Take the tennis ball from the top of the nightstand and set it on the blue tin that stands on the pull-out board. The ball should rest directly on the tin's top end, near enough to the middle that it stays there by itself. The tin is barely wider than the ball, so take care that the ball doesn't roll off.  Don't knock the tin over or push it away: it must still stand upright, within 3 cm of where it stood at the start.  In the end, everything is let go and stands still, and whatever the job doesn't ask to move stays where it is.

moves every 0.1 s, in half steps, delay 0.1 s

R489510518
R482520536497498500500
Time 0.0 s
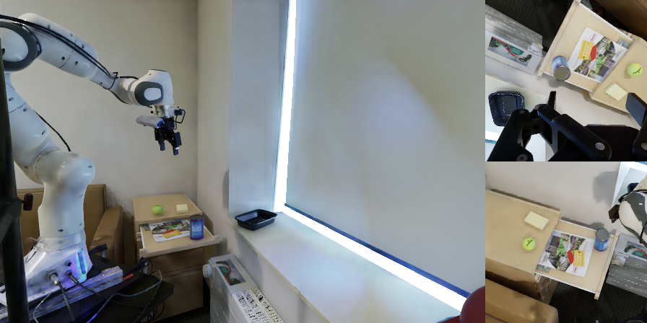C508 R419529518502596527419485556089e353454400

R470532558
R463542575494498500500
R462544582
R463544586493500501500
R464542588494500503500
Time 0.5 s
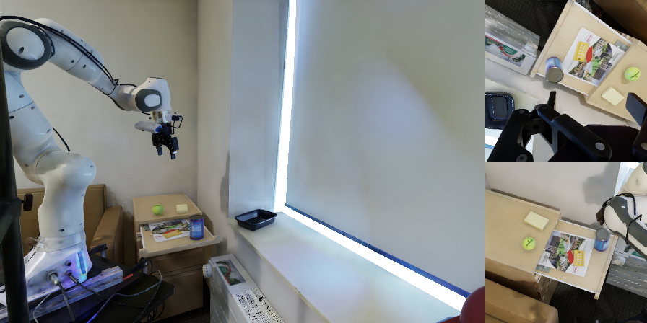C508 R412537528502597524417488554089e356452407

R466540589494500503500
R476528571
R476530574496500501500
R473530577
R467536585496500501500
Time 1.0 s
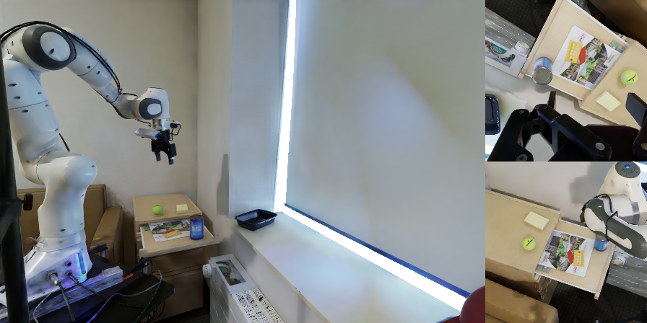C508 R406544541501598521416490553089e360450420

R475528570
R475532573496500501500
R475536576496500501500
R470542582496498501500
R476534569
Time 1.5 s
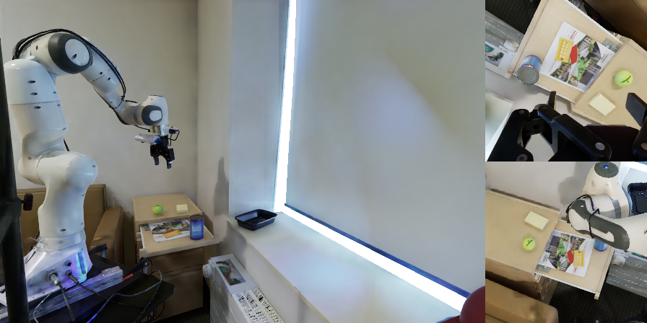C508 R399552552500598518415490552089e364450432

R476536571496500498500
R479538574496500498500
R475542581494498497500
R481534567
R479538571496500498500
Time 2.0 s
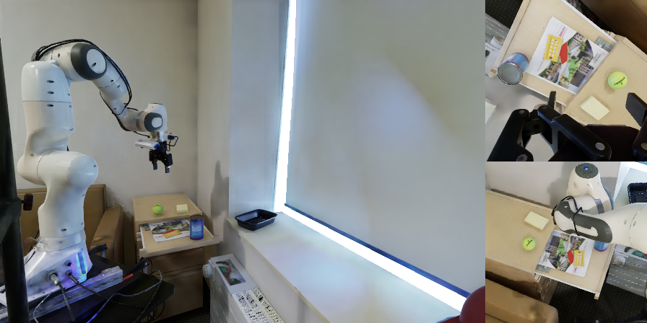C508 R393560563499599515414492550089e367452444

R479542574496500498500
R475546581494500497500
R481538570
R479542571496500498500
R479544574496498498500
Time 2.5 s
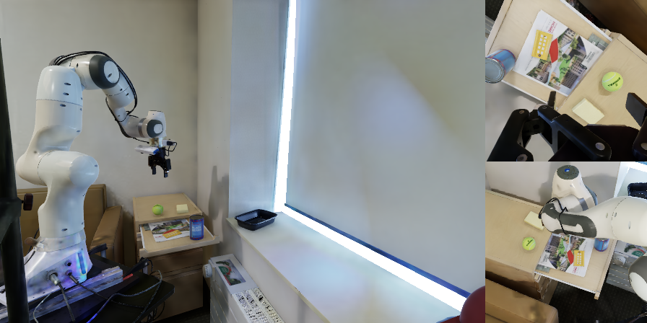C508 R388567572499599512413493550089e369455456

R475550581494498497500
R481540567
R478544570496500498500
R478546570496500498500
R476552577493498498500
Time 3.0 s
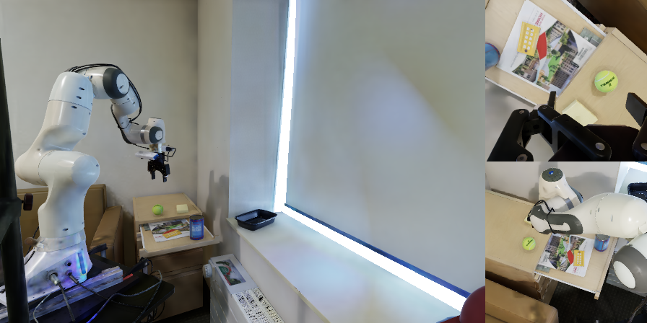C508 R383576583499600510412495548089e371462468

R482542563494500497500
R479548563493500498500
R479550563493500498500
R476556569490498498500
R482544557492498497500
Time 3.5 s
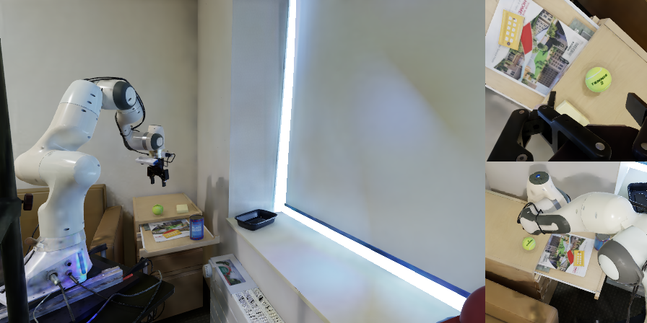C508 R377587594499600507411496546089e372471480

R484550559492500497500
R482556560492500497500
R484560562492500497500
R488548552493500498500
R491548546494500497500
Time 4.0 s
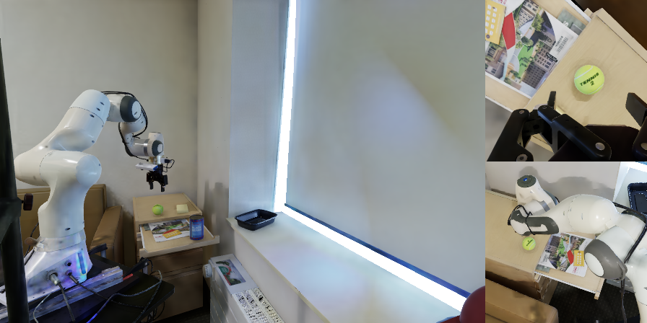C508 R372597603498600504411497545089e371482490

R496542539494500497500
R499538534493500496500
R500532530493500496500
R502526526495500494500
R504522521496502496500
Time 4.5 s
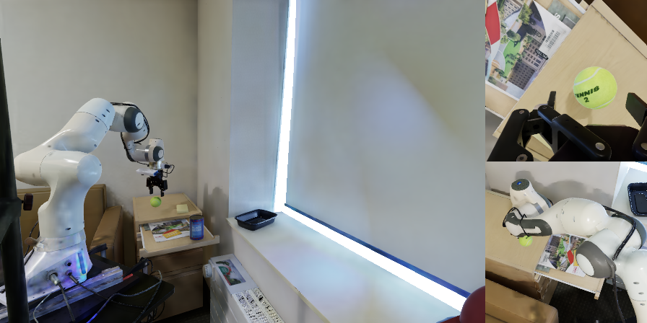C508 R369605608498600502410497544089e371491496

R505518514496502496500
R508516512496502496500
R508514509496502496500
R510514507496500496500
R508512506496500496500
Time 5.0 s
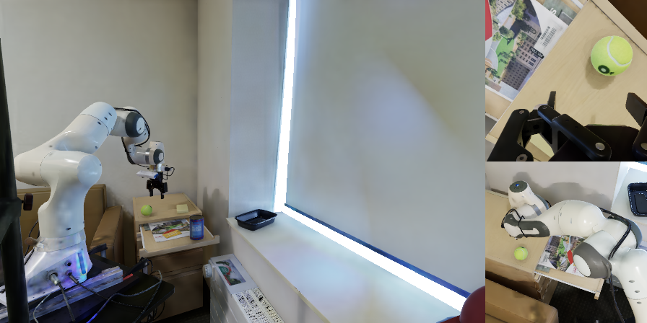C508 R369609610497600501410497544089e371495499

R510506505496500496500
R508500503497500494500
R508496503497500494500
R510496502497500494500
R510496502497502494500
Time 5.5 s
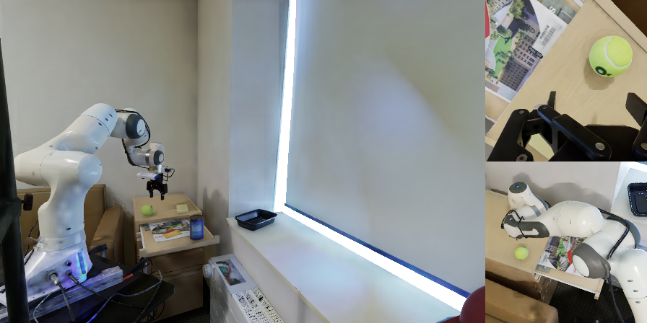C508 R369610610498600501410498543089e370496499

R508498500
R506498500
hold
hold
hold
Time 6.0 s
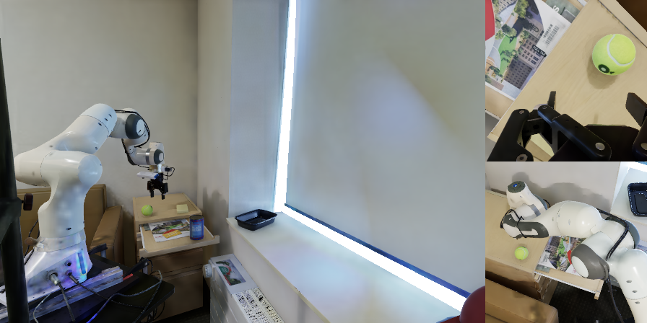C508 R370610610500600500410500544089e370496500

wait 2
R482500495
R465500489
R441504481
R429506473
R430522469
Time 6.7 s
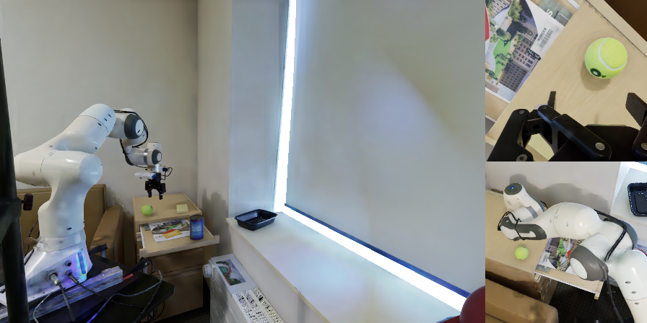C508 R363610610500600499410500544089e368497500

R437534468
R463550475
R482558481
R498554489
R503550494
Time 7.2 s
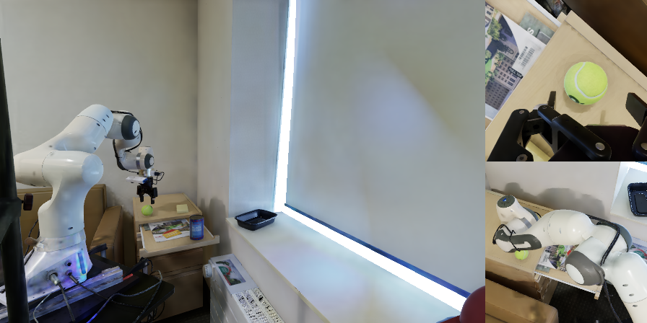C508 R355619606500600498410501544089e364498501

R502542496
R499534499
R499528501
R499522501
R498520504
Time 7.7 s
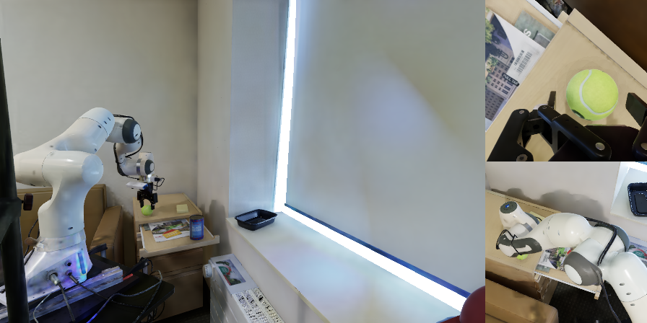C508 R355625605500600498410501544089e364501502

R498518504
R498520504
R498518507
R498512507
R500506508
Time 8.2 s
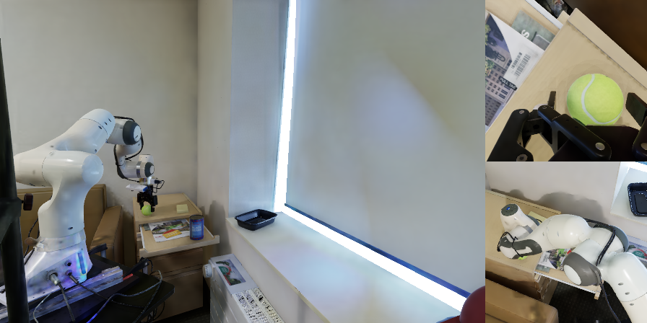C508 R355629605500600498410501544089e364503503

R500502508
R498500510
R497502508
R498502504
hold
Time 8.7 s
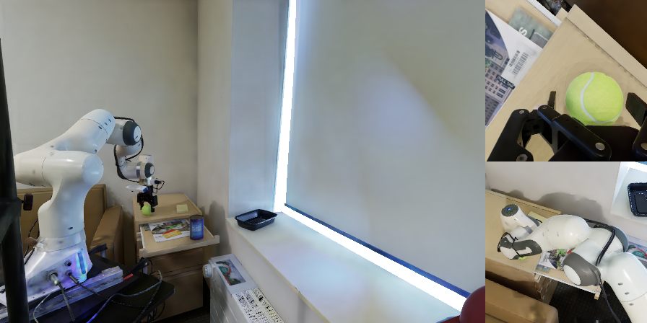C508 R355629606500600499410500544089e364503503

hold
hold
hold
R502500496
R500500494
R499500496
R500498497
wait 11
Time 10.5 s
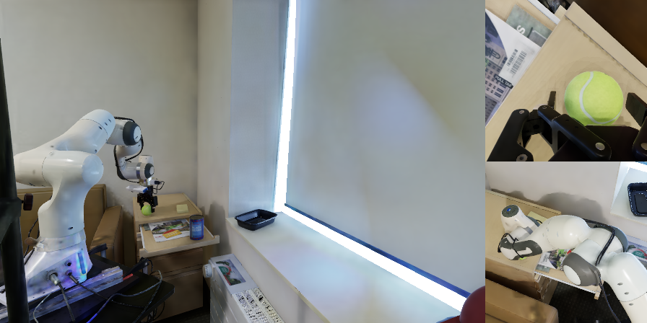C508 R355629606500600500410500544089e364504503

hold
R500500497
R500500497
R500500497499500501460
R500500497499500501460
R500500497499500501460
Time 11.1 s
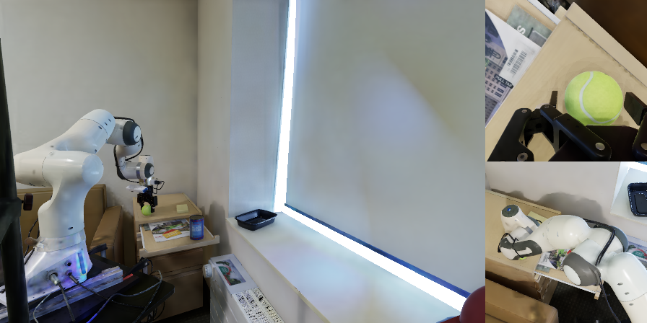C508 R355629606500600500410500544075e364503503

R500500497499500501460
R500500497499500501460
R500500497499500501460
R500500497499500501460
hold
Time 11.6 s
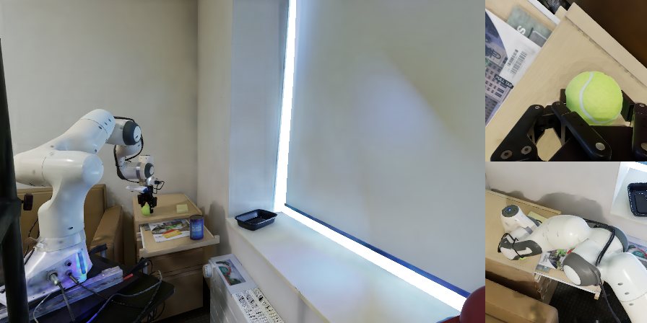C508 R355629606500600500410500544067e364503503

hold
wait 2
R497478500
R497456500
R503416497
R509384492
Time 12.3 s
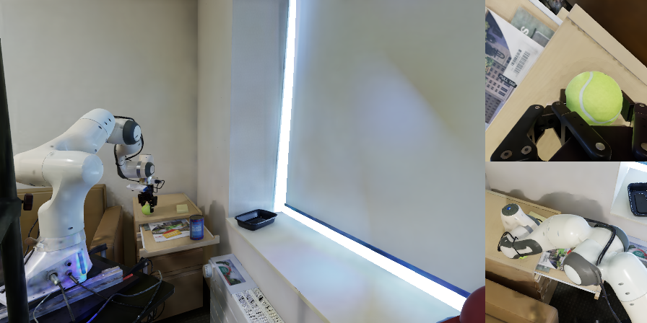C508 R356626606500600499410501545067e365501502

R536378472
R561384451
R576416438
R579446432
R572466433
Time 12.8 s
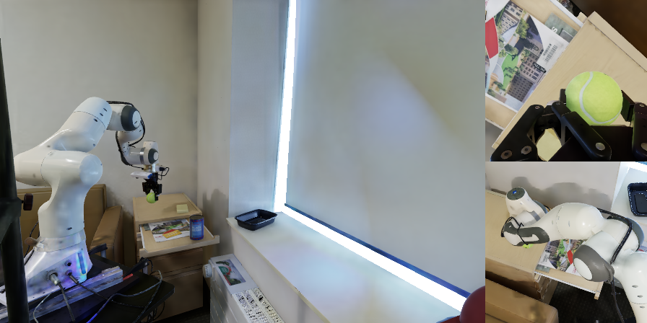C508 R369606600501600499411502545067e368487494

R543482455
R539486463504496502490
R545486466506496503490
R558486462507496502490
R548486475507498502490
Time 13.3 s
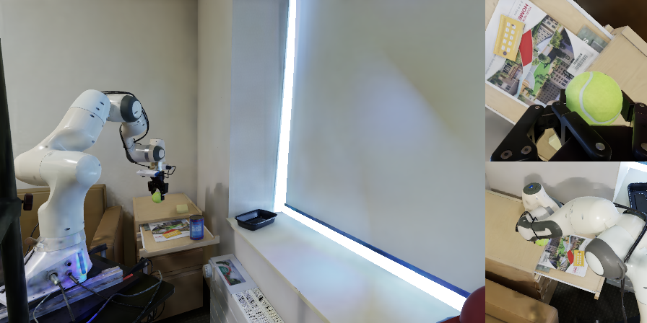C508 R379604590501600496411503545067e373479488

R553486475508498503490
R556486472508498503490
R566486468507498502490
R552488479507498502490
R554488479508498500490
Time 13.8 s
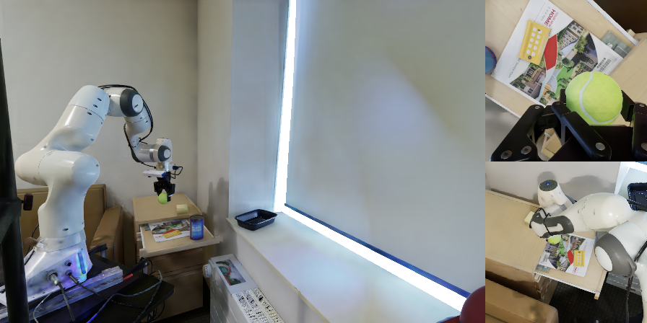C508 R392603581500600496411502545067e377474483

R557488477508498500490
R568488470508498500490
R553488481508498500490
R559488481508498500490
R562488478508498500490
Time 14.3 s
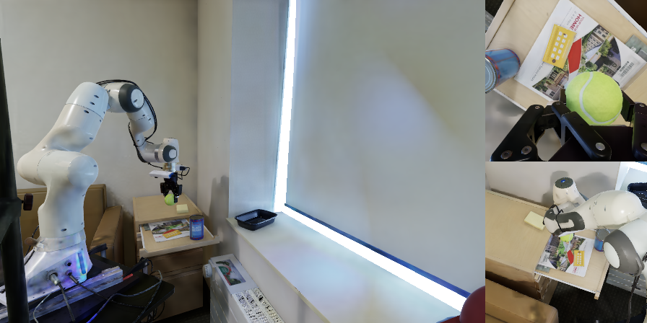C508 R403602574500600496410502545067e380471479

R572490474508498500490
R556490484508498500490
R560490482508498500490
R563492480508498500490
R573492476508498500490
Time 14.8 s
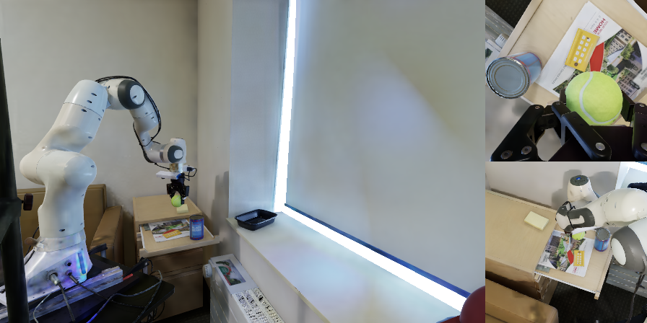C508 R415602566499600496410501544067e384469475

R558492486508498500490
R563492485509498497490
R564492484509498497490
R569494480509498497490
R557494488509498497490
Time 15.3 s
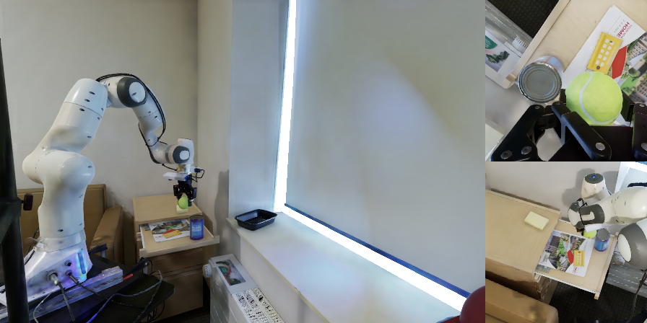C508 R427602558499600496410501545067e387468472

R553494492507498499490
R547494497507498499490
R544494500510498499490
R541496503509498497490
R537496504509498497490
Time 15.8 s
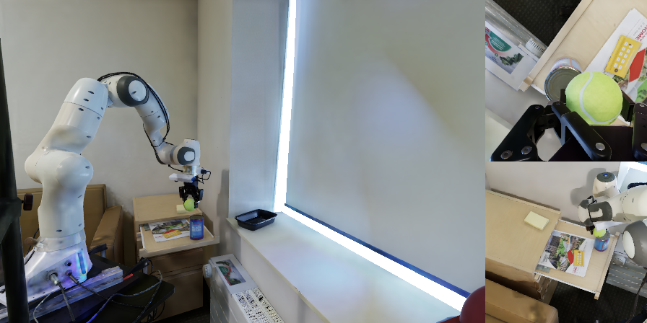C508 R435602553499600496411501545067e389468470

R527494511509498497490
R524496514509498497490
R522496515509498497490
R524498514509498497490
R526500514509498497490
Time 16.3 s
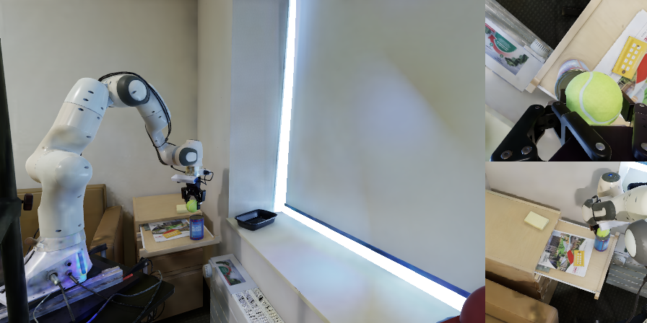C508 R438603551499600496410501545067e390468470

R528500512509498497490
R523500516509498497490
R521498519509498497490
R516498523509498497490
R515498525509498497490
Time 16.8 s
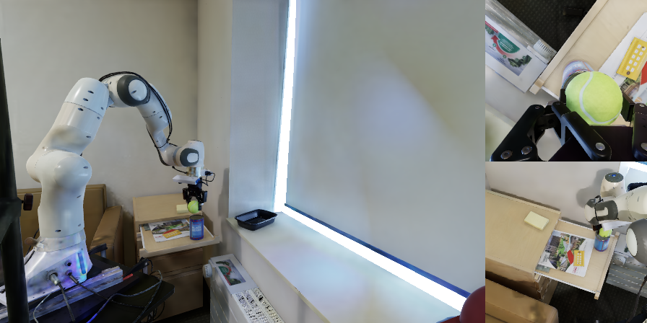C508 R440603549499600496410500544067e391468469

R512498524507498496490
R512498524506498497490
R511498520
R509500516
R508500514
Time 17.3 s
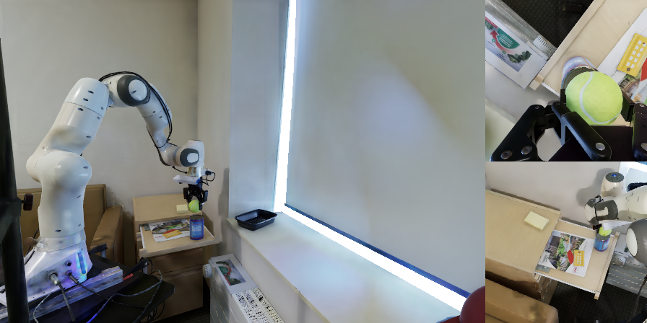C508 R441603551500600499410500544067e391468469

R505502512
R504504510
R501504507
R500504503
hold
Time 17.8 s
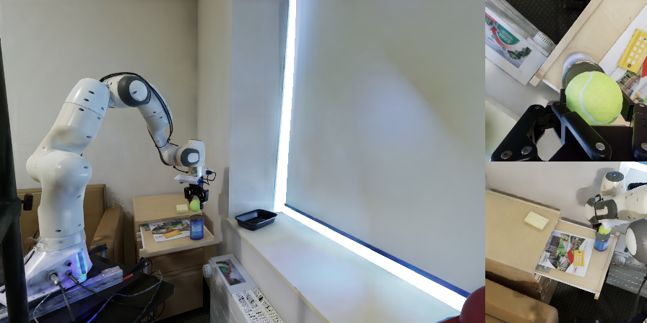C508 R442603552500600500410500543067e391468470

hold
hold
hold
hold
hold
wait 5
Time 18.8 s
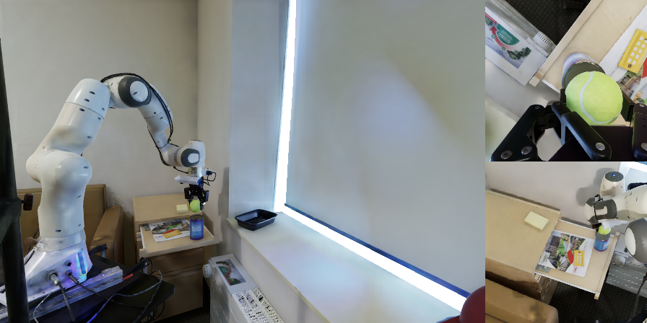C508 R442603552500600499410500543067e391469471

hold
R501504501
R503510503
R503512503
R504518504
R504522504
R505524506
R505526506
R507528507
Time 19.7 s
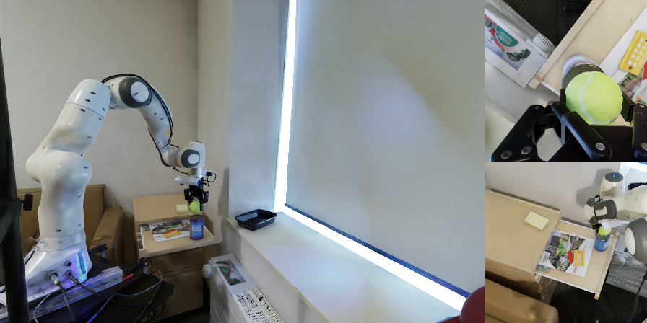C508 R441605552499600498410500544067e392469471

R507524510
R507524510
R508524512
R508526512
R508526512506500497490
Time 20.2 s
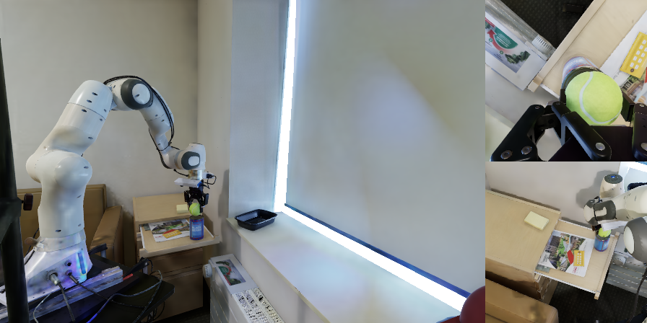C508 R441607551499600497410500544067e393470472

R508526512506500497490
R508524512
R507522510
R507518510
R507516510
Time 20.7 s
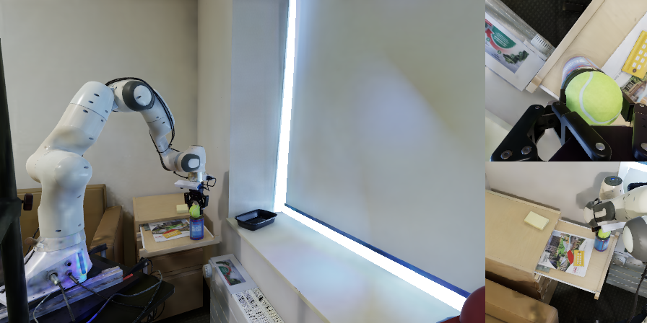C508 R441610552499600498410500544067e393472473

R507512510
R507512510
R507512510
R507512510
R507510507
R504508504
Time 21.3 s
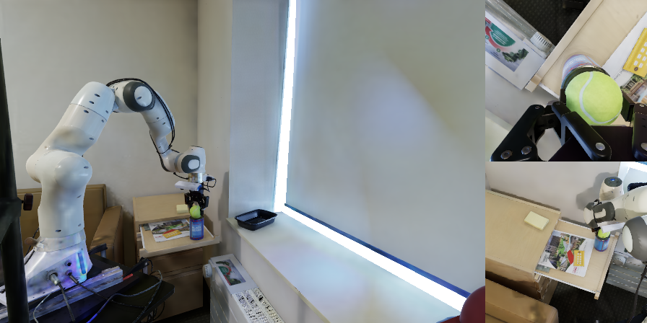C508 R442611553499600499410500544067e393472474

R500500500
R500500500
hold
hold
R500500500500500500523
R500500500500500500523
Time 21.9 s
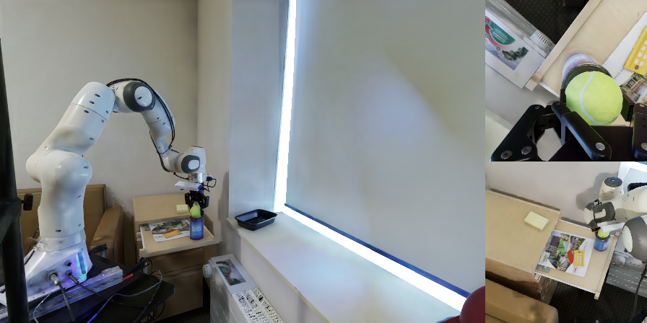C508 R442611553500600500410500544067e394472474

R500500500500500500523
R499500499500500500515
R499500499500500500505
hold
hold
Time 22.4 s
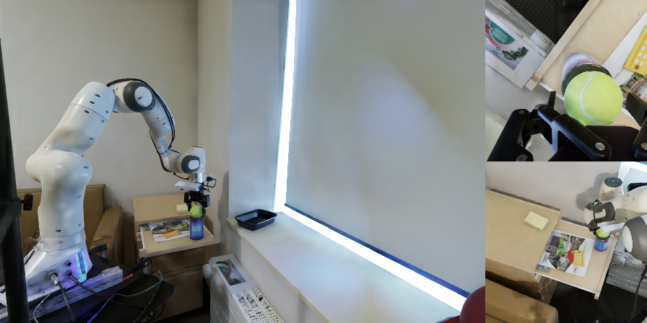C508 R442611553500600500410500544089e393472473

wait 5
R499482499
R499462499
R499426499
R497392497
R496376493
R493374490
R491396487
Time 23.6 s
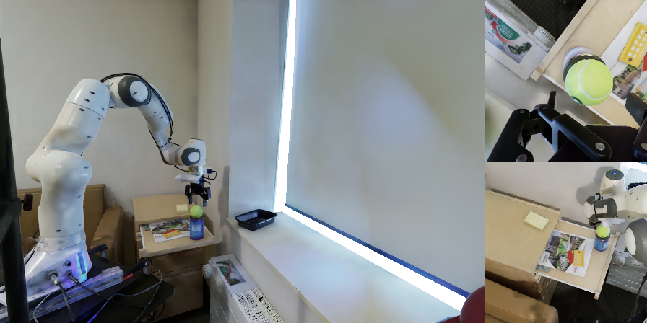C508 R443599555501600501410500544089e391468470

R491422487
R491454487
R491476487
R492488488
R492490488
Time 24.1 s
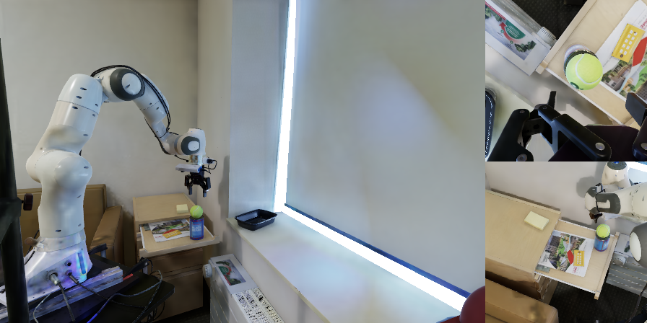C508 R443588554501600501410500544089e388464465

R492490488
R492490488
R495488491
R497488494
R497490497
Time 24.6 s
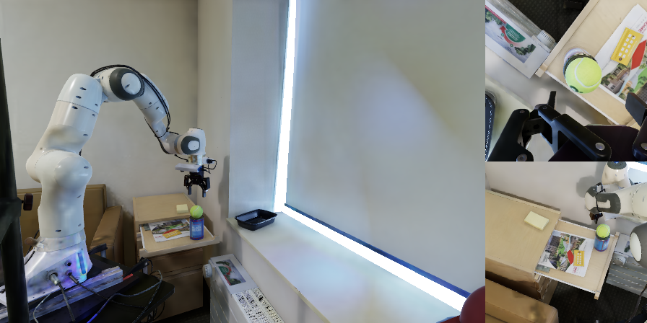C508 R442588553500600500410500544089e388463465

R499496499
hold
hold
hold
hold
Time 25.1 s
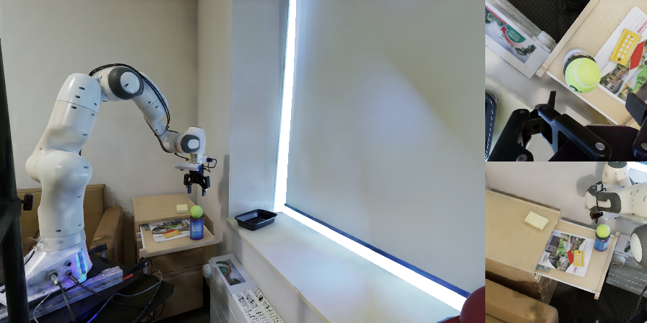C508 R442587553500600500410500544089e387463464

hold
hold
hold
hold
hold
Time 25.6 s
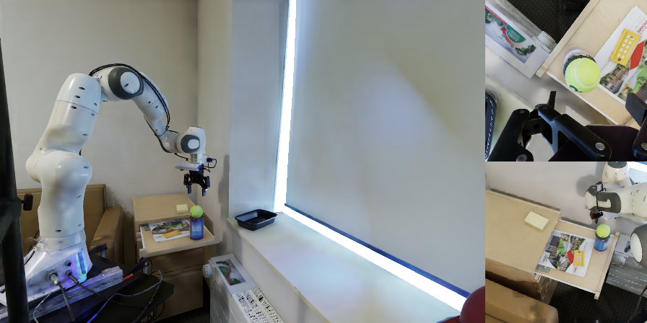C508 R442587553500600500410500544089e387463464

hold
hold
hold
hold
hold
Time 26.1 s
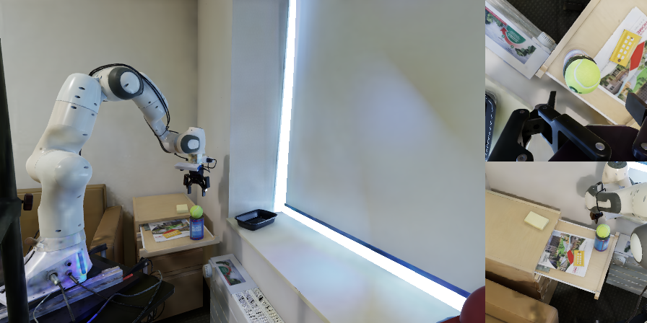C508 R442587553500600499410500544089e387463464

done
